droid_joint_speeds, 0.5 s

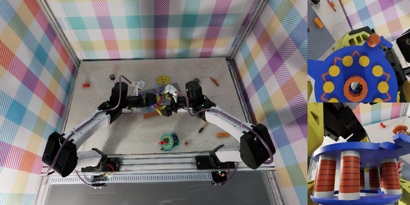R joints 31 75 45 4 -46 -11, 256 -15 222, 17 94 -30, 97 -22 -13, 77. L joints -32 72 47 4 42 -47, 259 14 242, 23 -93 -28, -39 -35 85, 99. Camera -162 21 959, 49 -1 -87, -2 -100 -1

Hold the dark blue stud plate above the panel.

[0.00, 0.00, 0.00, 0.00, 0.01, 0.00, 0.64, 0.00, 0.00, 0.00, 0.01, 0.00, 0.00, 0.40]
